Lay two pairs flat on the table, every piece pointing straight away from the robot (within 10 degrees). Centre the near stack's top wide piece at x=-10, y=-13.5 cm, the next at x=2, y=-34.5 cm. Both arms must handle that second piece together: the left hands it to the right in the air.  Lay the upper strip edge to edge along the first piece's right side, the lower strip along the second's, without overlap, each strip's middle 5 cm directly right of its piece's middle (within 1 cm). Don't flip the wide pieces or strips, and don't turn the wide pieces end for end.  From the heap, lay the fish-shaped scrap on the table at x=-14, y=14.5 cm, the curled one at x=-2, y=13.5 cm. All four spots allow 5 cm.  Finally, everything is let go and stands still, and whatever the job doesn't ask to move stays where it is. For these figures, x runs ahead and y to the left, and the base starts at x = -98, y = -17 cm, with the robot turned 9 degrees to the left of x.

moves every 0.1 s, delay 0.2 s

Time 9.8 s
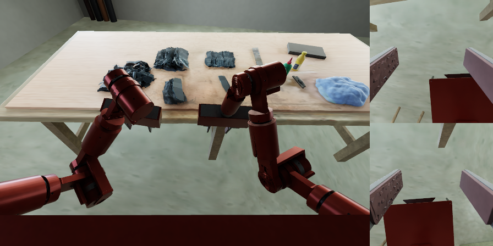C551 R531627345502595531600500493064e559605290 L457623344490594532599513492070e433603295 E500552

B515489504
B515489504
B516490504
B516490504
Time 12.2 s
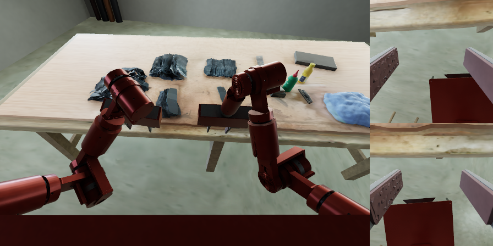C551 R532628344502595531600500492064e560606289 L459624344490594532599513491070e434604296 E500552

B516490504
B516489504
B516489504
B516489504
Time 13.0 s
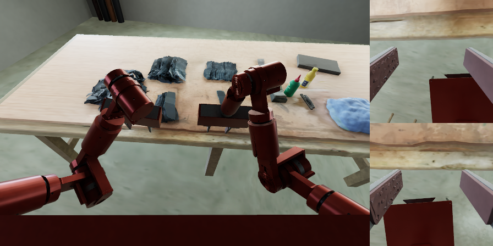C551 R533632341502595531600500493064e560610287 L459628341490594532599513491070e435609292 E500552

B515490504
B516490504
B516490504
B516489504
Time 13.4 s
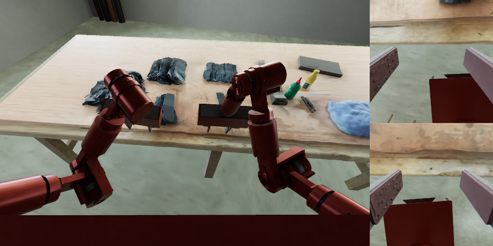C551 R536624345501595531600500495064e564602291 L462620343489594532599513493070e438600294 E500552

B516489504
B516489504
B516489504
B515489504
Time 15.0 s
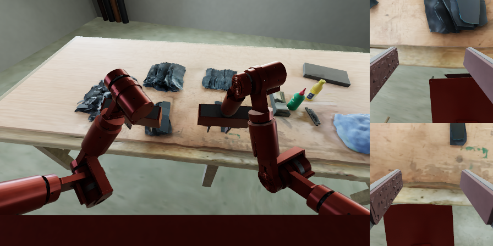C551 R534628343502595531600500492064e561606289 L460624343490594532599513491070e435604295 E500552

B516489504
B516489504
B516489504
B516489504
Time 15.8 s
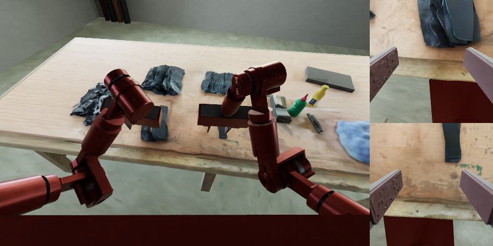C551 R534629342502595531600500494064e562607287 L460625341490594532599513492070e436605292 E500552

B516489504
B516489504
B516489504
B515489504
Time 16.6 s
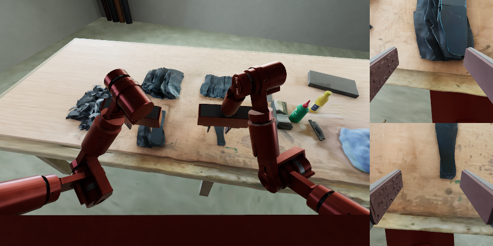C552 R532628343502595531600500494064e560606289 L458624342490594532599513492070e434604293 E500552

B516489504
B516489504
B516490504
B516490504
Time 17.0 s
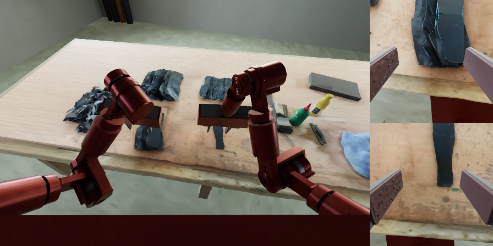C551 R531628343502595531600500493064e559606289 L457624342490594532599513492070e433604294 E500552

B515490504
B515489504
B515489504
B516489504
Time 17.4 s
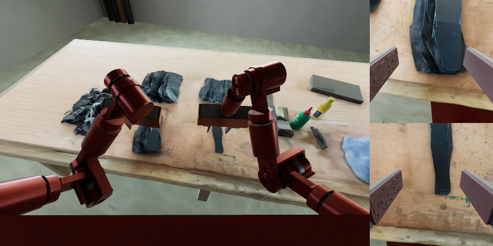C552 R529631342502595531600500493064e557609288 L455627341490594532599513492070e431607292 E500552

B516489504
B516489504
B516489504
B515489504
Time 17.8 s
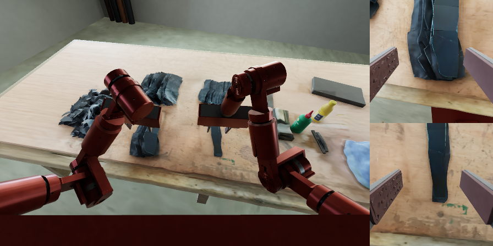C551 R530625346502595531600500493064e558603291 L456621345490594532599513492070e432601296 E500552

B515489504
B515489504
B516489504
B516489504
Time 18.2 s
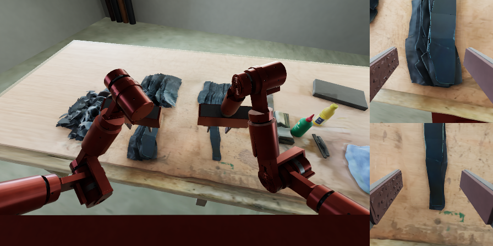C551 R531627347502595531600500494064e559605293 L457623346490594532599513493070e433603297 E500552

B516490504
B516490504
B515490504
B515489504
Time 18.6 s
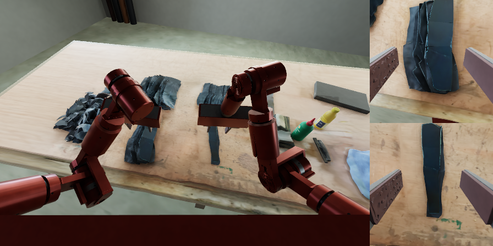C552 R535629342502595531600500494064e563607287 L461625341490594532599513492070e437605292 E500552

B511492502
B507494501
hold
hold
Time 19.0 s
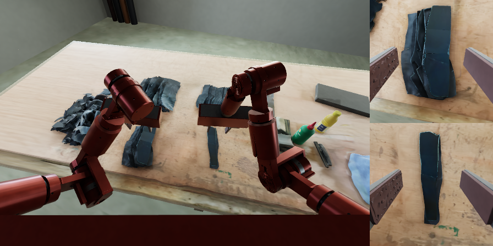C551 R530627344502595531600500494064e558605289 L456623343490594532599513492070e432603293 E500552

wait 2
L501505501498500502500
L502512501496500505500
L504525504490499510500
L506535506486499515500e498474520
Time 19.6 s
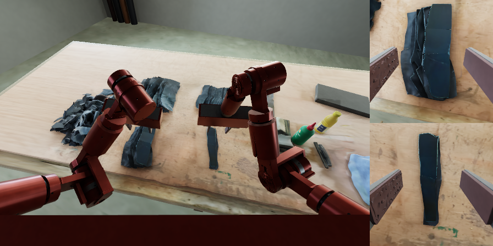C551 R530627343502595531600500494064e558605289 L456626342486595529598517492070e432601295 E500552

L503534506488500513500
L499531505491500509500
L497523503496499505500
L495517502
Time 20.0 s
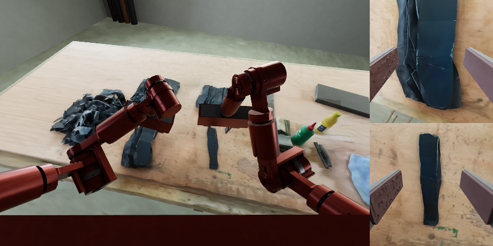C551 R530627343502595531600500494064e558605289 L457641344469594511594532488070e432595299 E500552

L497509501e491501503
L499503501e493498504
hold
hold
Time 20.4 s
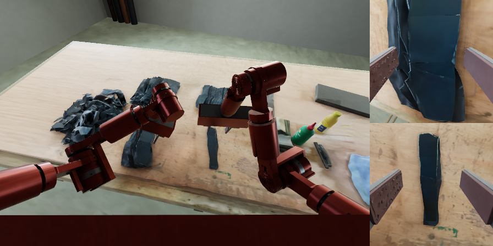C551 R530627343502595531600500494064e558605289 L456645345468594511594534489070e431595300 E500552

hold
L499504502
L497508504
L496510503
L496510502
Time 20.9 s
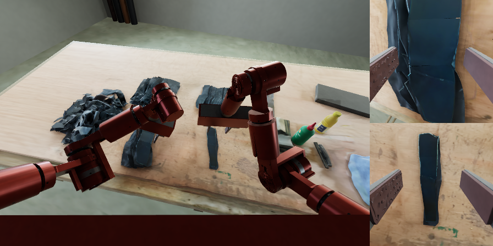C551 R530627343502595531600500494064e558605289 L456646346468594511594533489070e430595300 E500552

L498506500500501500475
L499501500500500500475
L500500500500500500489
L500500500500500500491
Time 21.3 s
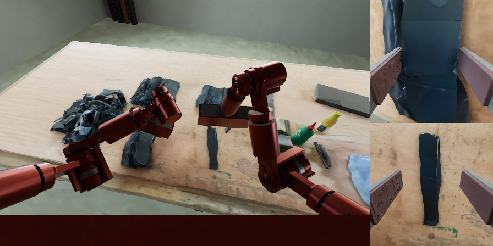C551 R530627343502595531600500494064e558605289 L455649346467594511593534489055e429596300 E500552

L500500500500500500491
L500499500500500500491
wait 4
L503493499
L505485499
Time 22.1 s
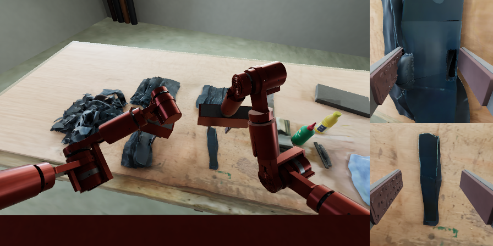C551 R530627343502595531600500494064e558605289 L455649346467594511593534489055e429595300 E500552

L507473498499503493490
L507465496498506486490
L517469490497508484490
L529476484496509483490e489494507
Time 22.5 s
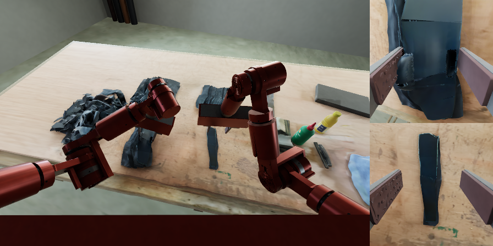C551 R530627343502595531600500494064e558605289 L458639345478597511596524484055e428594301 E500552

L541491479496509486490e497495504
L545502477497508490490
L549507475497508491490
L549507475497508492490
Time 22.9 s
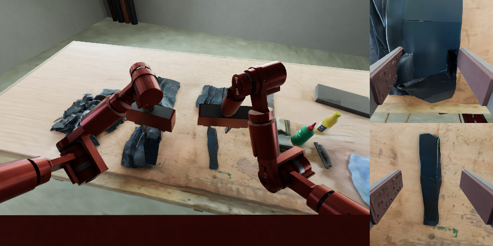C551 R530627343502595531600500494064e558605289 L473634337499600507596504471055e427593302 E500552

L540516485498506494490e506499498
L531524496499505495490e498499502
L515528506499502498490
L506528510
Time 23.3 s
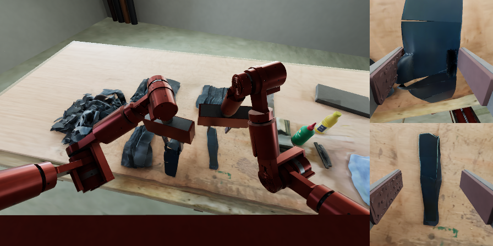C551 R530627343502595531600500494064e558605289 L490641331509599504592493462055e431595300 E500552

L502522508
L502517506
L501509503500500500514
L500502501500500500513
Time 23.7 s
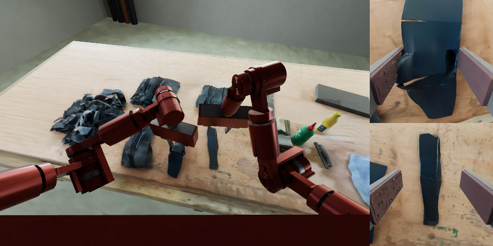C551 R530627343502595531600500494064e558605289 L492650334510599503592492462055e431595300 E500552

L500500500500500500505
hold
hold
hold
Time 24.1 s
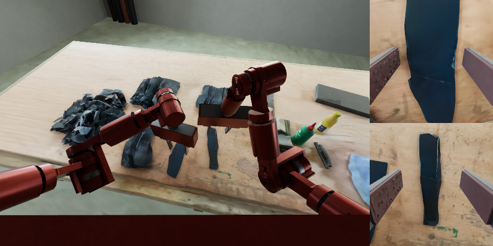C551 R530627343502595531600500494064e558605289 L492651335509599503592492462068e431596299 E500552

hold
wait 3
R500501500 L499492500
R500503500 L499485500
R500505501498500500500 L490476502
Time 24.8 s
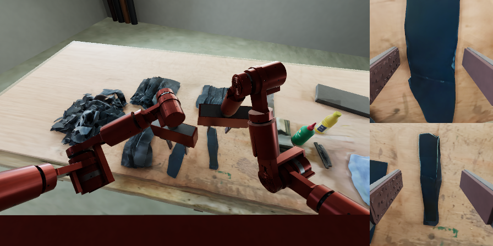C551 R530627343502595531600500494064e558605289 L492651334509600503592493462068e431595300 E500552

R500506501496500500500e509496509 L481469505501500501500
R499508501495501501494e511495511 L462476513503499502500
R500510503494501500494 L447485518504498503500e460499513
R499514503493501500494 L439491520504497504500e455500511
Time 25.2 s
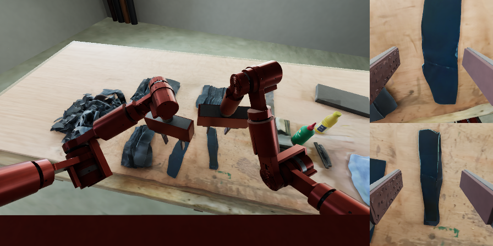C551 R530630343501596526600500493061e560604290 L484639337509599506592494462068e425593303 E500552

R498516503492500501495 L439490521504497504500
R498517502490500501493 L439489521504497503500
R498518503490501501495e506491511 L439489521504498503500
R498516503491501501495e507491511 L438490521503498504500
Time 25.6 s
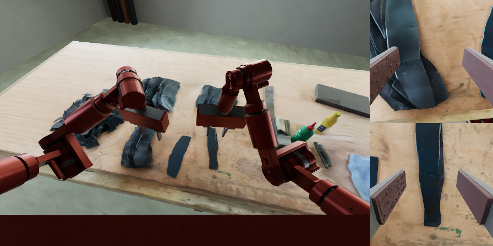C551 R529637344502599514600500492053e561602293 L458636345503599511594501466068e408593306 E500552

R500515503492501501500 L439489521504497504500
R499513502494500501500 L439489521504497503500
R499512501496500500500 L439489520504498503500
R500511501 L439489520504498503500e466495494
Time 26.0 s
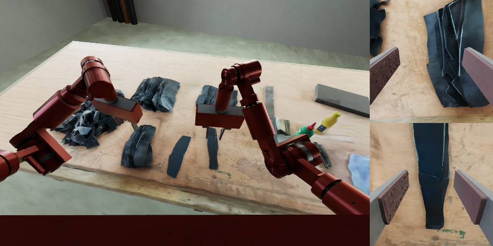C551 R528644345500600502600500491049e562599296 L433632354497599517595508469068e391591306 E500552

R500511501 L439489520504497504500e468494493
R500510500 L445490519503497503500
R500509500 L450492517503498503500
R500507500e507503501 L465494512502498502500
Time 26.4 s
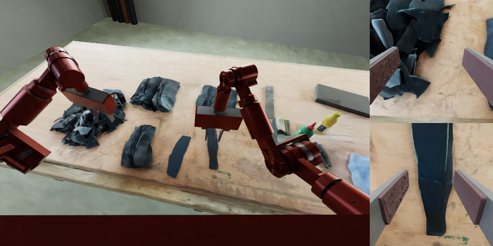C551 R528648346500600501600500491049e563599296 L408627362492597522595514472068e378588304 E500552

R500504500e507502502 L478496507501499501500
L490498503
L497499501
hold
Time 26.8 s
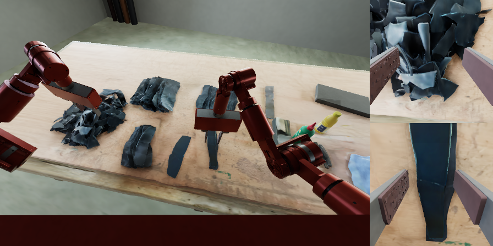C551 R528650345500600500600500491049e564600296 L397625365489597524595517474068e371586303 E500552

hold
R500503500
R501507500
R500508500
R500508500
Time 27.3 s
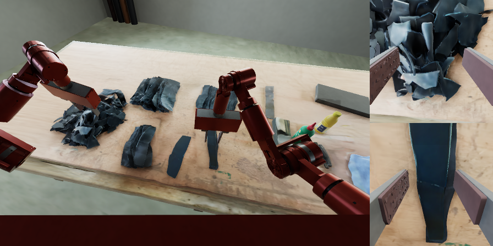C551 R528651346500600501600500491049e564601296 L397625365490597524595517474068e370586302 E500552

R500505500500500500477
R500501499500500500477
R500500500500500501490
R500500500500500500491
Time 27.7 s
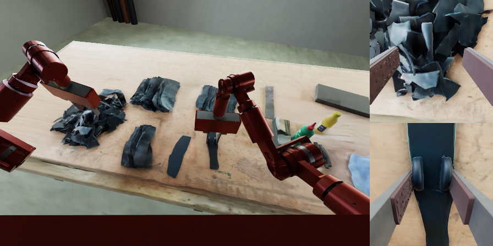C551 R529653346500600501600500491037e565601295 L397625365490597524595517474068e370586302 E500552

R500500500500500500491
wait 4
R500493500
R500487500
R500476496502505502490
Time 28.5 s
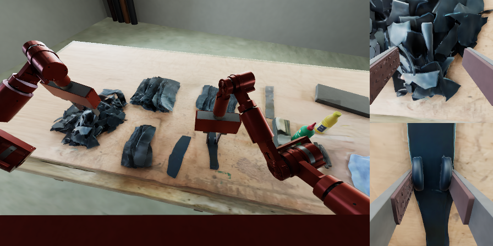C551 R529653345500600501600500491037e565601295 L397625365490597524595517474068e370586302 E500552

R499466495503509504490
R490467485504511507490
R481470475504512509490
R473484467503510510490
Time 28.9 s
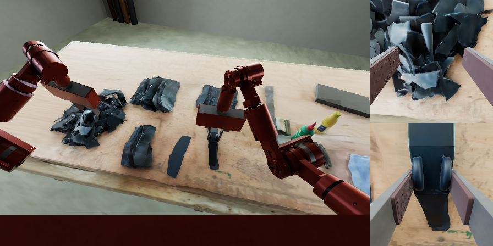C551 R528640343495600506598507479036e564602294 L397625366490597524595517474068e370586302 E500552

R467496464503507510490e493521477
R468507468503506509490e498522477
R471512474503505509490
R482521489501502505490
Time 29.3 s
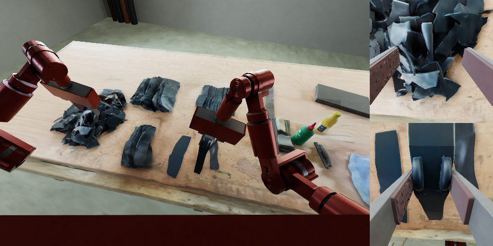C551 R515637329481597512592522468036e561609286 L397625366490597524595517474068e370586302 E500552

R492527503
R497522508e515504504
R498515507e516502509
R500507505
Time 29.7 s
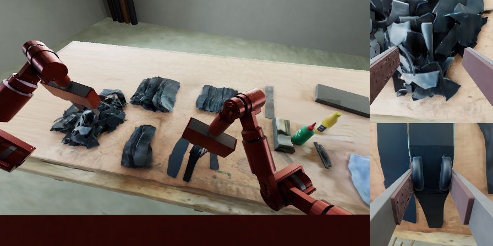C551 R509646327477596513590527466036e561614281 L397625366490597524595517474068e370586302 E500552

R501502501
hold
hold
hold
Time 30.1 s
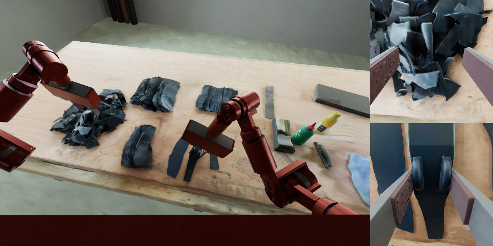C551 R509648329477596513591526467036e564615282 L397625366490597524595517474068e370586302 E500552

R497501501
R495503503
R494505503
R493505503e506497508
R494504503e508496510
R495503504
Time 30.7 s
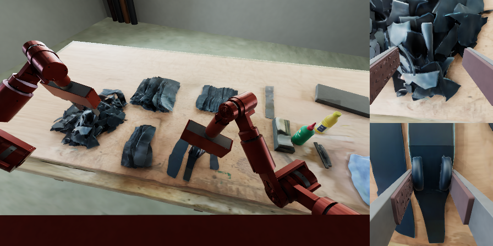C551 R506650329476596513590527467036e565614283 L397625366490597524595517474068e370586302 E500552

R498502502500499500514
R499500500500499500511
hold
hold
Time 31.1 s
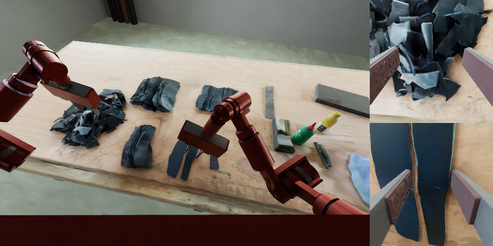C551 R505651331477596513591526467048e566614285 L397625366490597524595517474068e370586302 E500552

hold
hold
hold
hold
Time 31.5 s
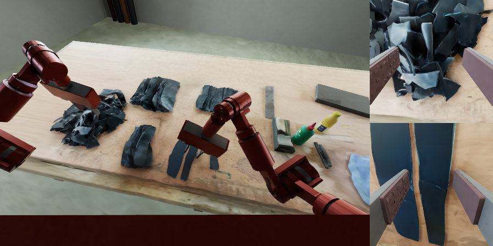C551 R505651331477596513591526467048e566613285 L397625366490597524595517474068e370586302 E500552

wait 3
R502492499
R504484498
R518482508499496496500
R531483517497491492500
R542491527496488488505e518470535
R547498533495485486505e518468534
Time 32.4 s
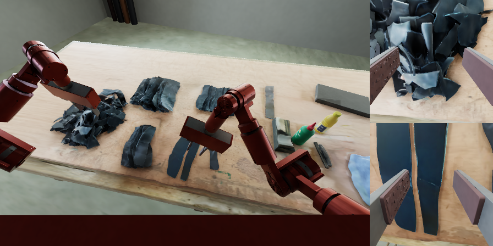C551 R515645335484598508595518475049e568606293 L397625366490597524595517474068e370586302 E500552

R541504530496487488500
R533508524497490490500
R518514513498495495500
R505517504
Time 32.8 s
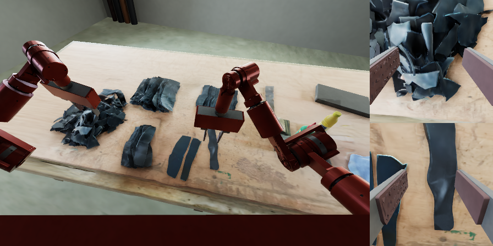C551 R529647345499600501600501492052e573599301 L397625366490597524595517474068e370586302 E500552

R500510500
R500503500
hold
hold
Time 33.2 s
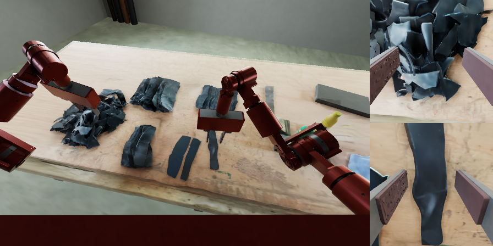C551 R531651346499600501600501492052e574599301 L397625366490597524595517474068e370586302 E500552

R499503500500498500500
R499506500500495500500
R499508500500496500500
R500509500
R500506500500500500480
